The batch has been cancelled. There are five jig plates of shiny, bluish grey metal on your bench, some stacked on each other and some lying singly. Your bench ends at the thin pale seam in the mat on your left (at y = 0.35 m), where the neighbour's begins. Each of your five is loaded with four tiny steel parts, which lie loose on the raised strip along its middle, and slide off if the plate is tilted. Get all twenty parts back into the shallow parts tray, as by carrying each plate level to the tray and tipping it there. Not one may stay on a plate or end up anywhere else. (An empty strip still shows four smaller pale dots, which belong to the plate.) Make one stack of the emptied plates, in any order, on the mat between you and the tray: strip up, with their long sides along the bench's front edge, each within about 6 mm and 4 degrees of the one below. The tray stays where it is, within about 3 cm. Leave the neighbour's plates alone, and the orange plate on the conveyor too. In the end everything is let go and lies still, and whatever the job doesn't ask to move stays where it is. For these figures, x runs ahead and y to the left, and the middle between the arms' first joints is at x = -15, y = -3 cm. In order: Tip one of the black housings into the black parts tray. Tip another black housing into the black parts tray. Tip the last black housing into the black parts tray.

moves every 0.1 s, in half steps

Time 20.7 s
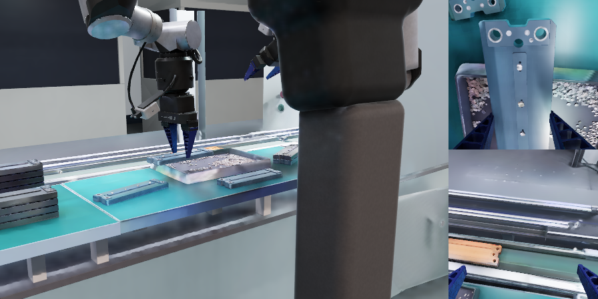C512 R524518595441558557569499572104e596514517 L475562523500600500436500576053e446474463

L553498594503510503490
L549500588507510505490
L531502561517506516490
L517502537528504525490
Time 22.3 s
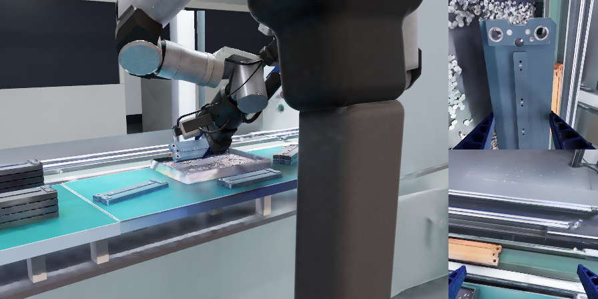C512 R524518595441558557569499572104e596514517 L483562541454564561462423552053e460492467

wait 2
L507502494495500496490
L511502489491500492490
L524496484479500482490
L535494478470500474490
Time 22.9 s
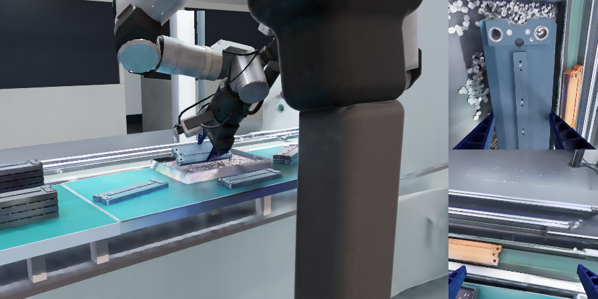C512 R524518595441558557569499572104e596514517 L486564537460576551455435562053e459490468

L547490476466500468490
L549492471460498466490
L551490472458498465490
L548490473459498468490
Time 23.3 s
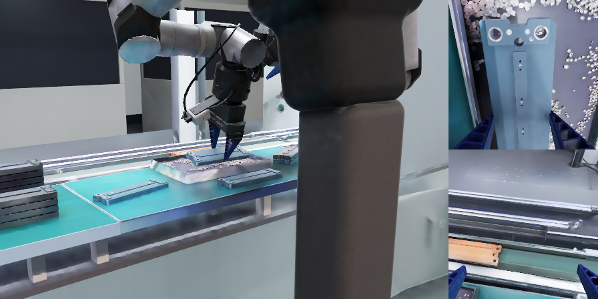C512 R524518595441558557569499572104e596514517 L496563529479594527444466576053e457486471

L542492477463498469490
L540494478466498473490
L524496489477496482490
L513498495488498488490
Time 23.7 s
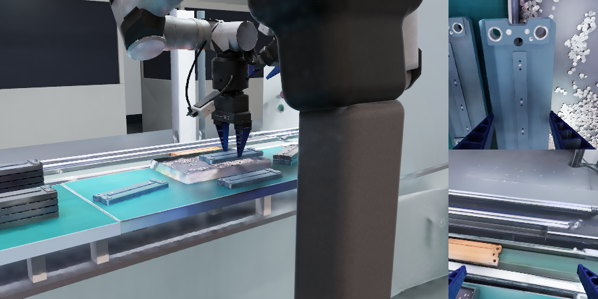C512 R524518595441558557569499572104e596514517 L505563523498600501440498580053e458484475

L505498498493500495490
hold
hold
hold
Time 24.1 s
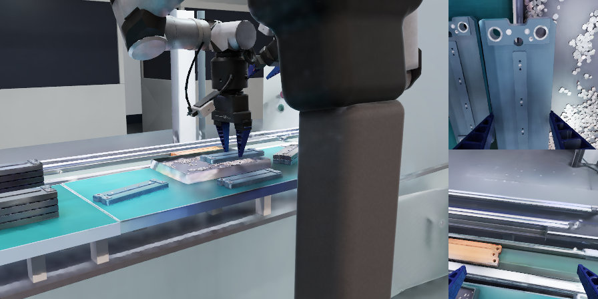C512 R524518595441558557569499572104e596514517 L505562523499600500440500580053e459484475

hold
L509500489
L516502477
L537506448
L552508429
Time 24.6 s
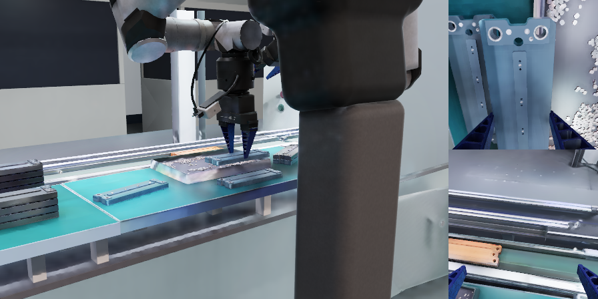C512 R524518595441558557569499572104e596514517 L510563517499600500439499579053e459486473

L547524435
L534538456
L516534477
L509526489
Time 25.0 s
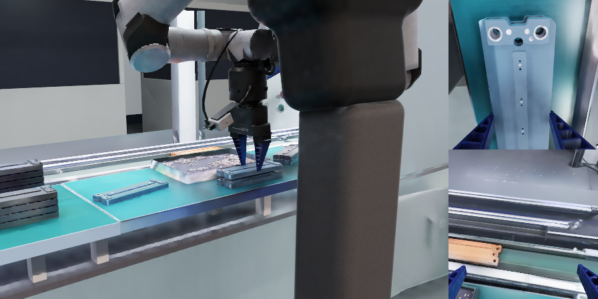C512 R524518595441558557569499572104e596514517 L515568510500600500440500580053e461490471

L501514498
L502506496
L503502497
L503502497
L503502497
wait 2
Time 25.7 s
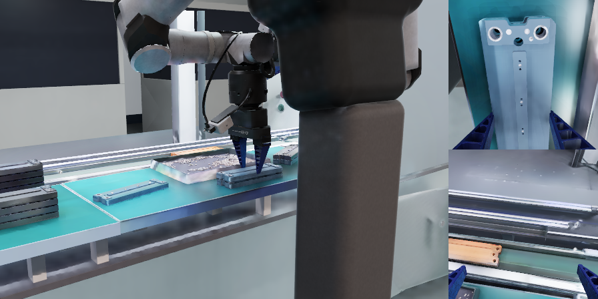C512 R524518595441558557569499572104e596514517 L515570510499600500440500580053e461491470

hold
hold
hold
L500500500502498501520
L500502500502498501520
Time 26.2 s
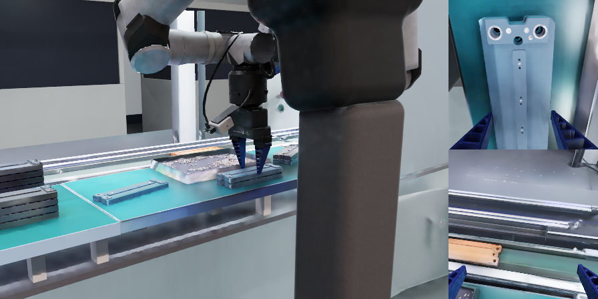C512 R524518595441558557569499572104e596514517 L515570510499600500439499579063e461491470

L501500498500500500514
L500498500
L500484500
L497472501
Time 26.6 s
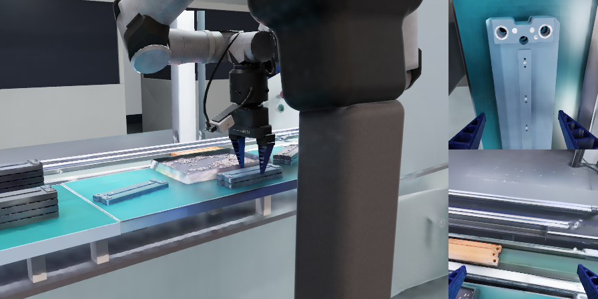C512 R524518595441558557569499572104e596514517 L516568509500600500439500579071e460490470

L483456499
L468448493502496501500
L438462482502492501500
L411480469503492499500e433452437
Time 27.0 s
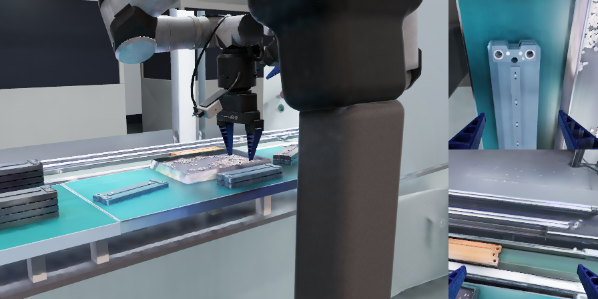C512 R524518595441558557569499572104e596514517 L506560506500600500437500577071e453484464

L390492458500490500500e428444413
L379494453500488500500
L375494451500486500500
L376494449502486501500
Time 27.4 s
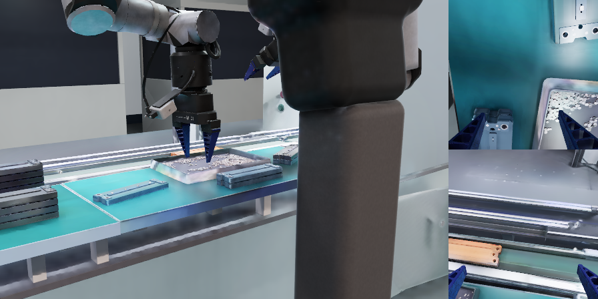C512 R524518595441558557569499572104e596514517 L481559496500600500431500572071e441472445

L375494451502488501500
L376494449499488502500
L385494458499486502500
L398496463499488502500
